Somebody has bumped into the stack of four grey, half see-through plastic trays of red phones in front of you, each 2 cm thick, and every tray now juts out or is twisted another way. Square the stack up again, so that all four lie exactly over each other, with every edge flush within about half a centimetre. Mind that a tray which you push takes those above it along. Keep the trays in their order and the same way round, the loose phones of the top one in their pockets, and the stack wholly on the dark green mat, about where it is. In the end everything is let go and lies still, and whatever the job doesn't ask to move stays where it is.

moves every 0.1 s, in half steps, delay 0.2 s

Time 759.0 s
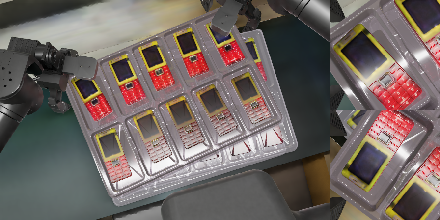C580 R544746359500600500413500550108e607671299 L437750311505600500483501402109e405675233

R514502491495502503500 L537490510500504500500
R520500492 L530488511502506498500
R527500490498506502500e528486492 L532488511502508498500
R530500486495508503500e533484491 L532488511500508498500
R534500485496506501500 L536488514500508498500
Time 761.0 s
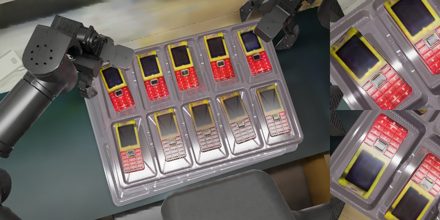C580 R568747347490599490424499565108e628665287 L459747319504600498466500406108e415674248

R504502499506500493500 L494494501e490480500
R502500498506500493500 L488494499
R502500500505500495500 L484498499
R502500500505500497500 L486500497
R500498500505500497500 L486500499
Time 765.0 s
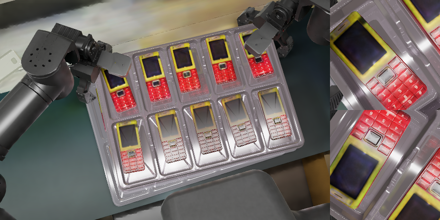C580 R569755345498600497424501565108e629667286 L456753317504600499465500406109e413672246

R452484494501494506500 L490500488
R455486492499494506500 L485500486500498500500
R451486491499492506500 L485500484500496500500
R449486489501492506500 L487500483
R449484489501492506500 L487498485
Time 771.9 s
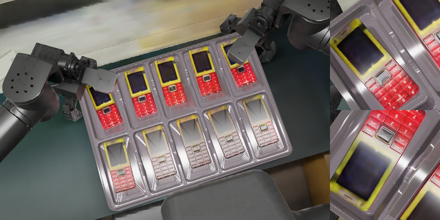C580 R557757342498600497420500560108e624671288 L447749306502600499471500404109e405671235

L513494505502502498500
L506494501
L500494498
L495494495500500500500
L489496495
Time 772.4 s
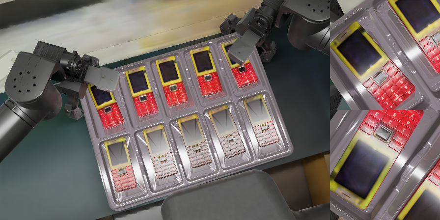C580 R557757342498600497420500560108e624671288 L449748306502600500471500404108e405671235

L489496495
L491496496
L495498497
hold
hold
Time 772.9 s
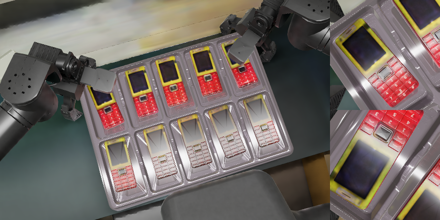C580 R557757342498600497420500560108e624671288 L447747305502600500471500404108e404670234

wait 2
R517476508 L481486502
R533452516 L462472504498502498500
R532454521 L461472508
R529452517 L464474504
R532448511 L466472495
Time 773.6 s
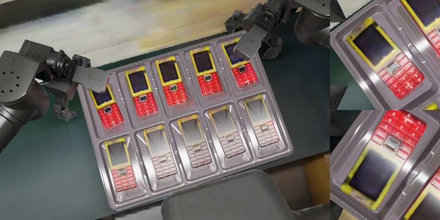C580 R561752343498600496420501560108e626669287 L443743305503600499470500405108e402668232

R535444518 L462470496
R520466513 L478482499
R517472508 L482488498
R517472506 L483486494
R519470508 L480484496
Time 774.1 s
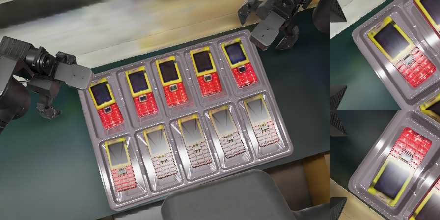C580 R567742346498600496420501560108e630664286 L436738304503600499470500405108e400665229

R515476507 L486488497
R513480505 L488490497e495482497
R509484504 L490492498e495482497
R509486504 L490494498
R507488504 L493496496
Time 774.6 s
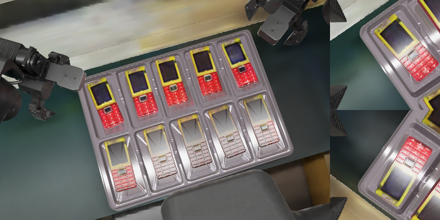C580 R571736347498600496420501560108e632662285 L433735303504600499470500405108e399663227

R509488504 L493496496
R509488504e507484497 L492494498
R507490504e507484497 L494496499
R505494503 L496498501
hold
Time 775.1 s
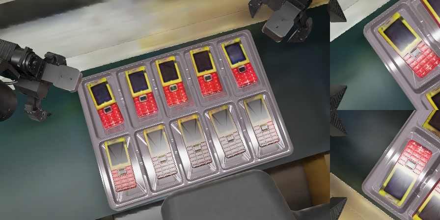C580 R572734347498600496420500560108e632660285 L431733303503600499470500405108e398661227

hold
hold
hold
hold
hold
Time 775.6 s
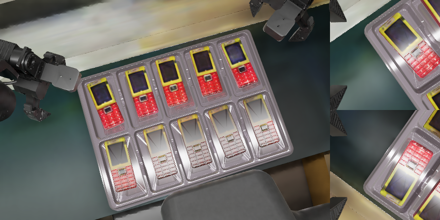C580 R573733348498600496420500560108e632659285 L431733303503600499470500405108e398661226

hold
hold
hold
hold
hold
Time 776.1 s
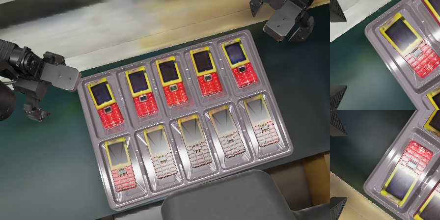C580 R573733348498600496420500560108e633659285 L431733303503600499470500405108e398661226

hold
hold
hold
hold
hold
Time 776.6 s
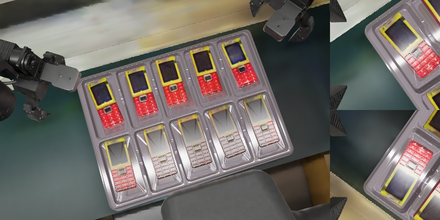C580 R573733348498600496420500560108e633659285 L431733303503600499470500405108e398661226

done
